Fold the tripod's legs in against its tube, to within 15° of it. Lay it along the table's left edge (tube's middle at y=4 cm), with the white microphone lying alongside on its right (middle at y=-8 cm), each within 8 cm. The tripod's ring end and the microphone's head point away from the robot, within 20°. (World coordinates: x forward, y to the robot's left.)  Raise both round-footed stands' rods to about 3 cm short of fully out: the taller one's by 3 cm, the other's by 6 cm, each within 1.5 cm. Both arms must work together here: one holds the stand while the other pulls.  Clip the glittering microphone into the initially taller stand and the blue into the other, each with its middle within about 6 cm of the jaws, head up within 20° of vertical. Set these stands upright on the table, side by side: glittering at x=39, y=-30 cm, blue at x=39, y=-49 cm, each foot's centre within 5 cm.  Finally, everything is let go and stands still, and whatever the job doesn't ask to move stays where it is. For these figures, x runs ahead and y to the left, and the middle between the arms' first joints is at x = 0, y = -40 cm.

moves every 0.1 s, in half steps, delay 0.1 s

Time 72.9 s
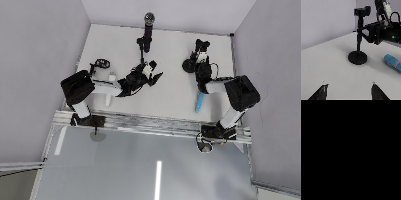C569 R576702408505507600400502505061 L516700374575516564565500424061

R492492525
R493492515
R493490513
R493490513
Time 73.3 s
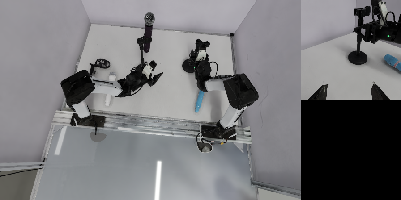C569 R576702411505506600400502505061 L516700374575516564565500424061

R493490513
R493492513
R495496508
R498502504
hold
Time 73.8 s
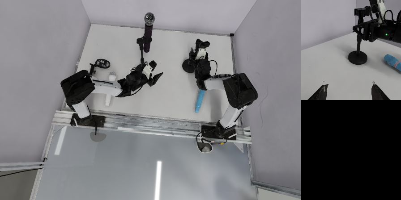C569 R575701412505505600400502505061 L516700374575516564565500424061

hold
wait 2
R500500500500500500460
R500498500500500500460
R500500500500500500460
